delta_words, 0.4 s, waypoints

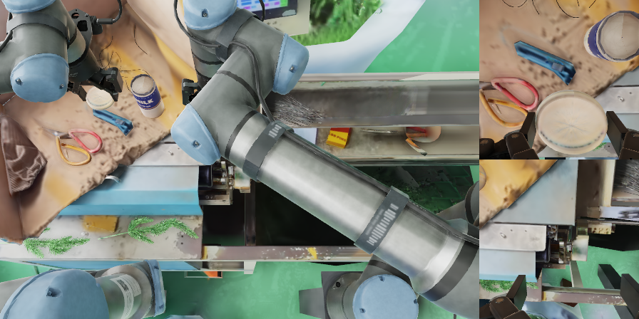R -44 702 388, 0 100 0, 100 0 5, 88. L -328 734 439, 1 100 0, 100 -1 -2, 68. Camera 932, -1 93 36, 100 1 0

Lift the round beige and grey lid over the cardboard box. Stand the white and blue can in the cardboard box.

R right 127 up 31 near 7 tipaway 0 close 1 L right 71 down 14 away 31 tipaway 0 close 24
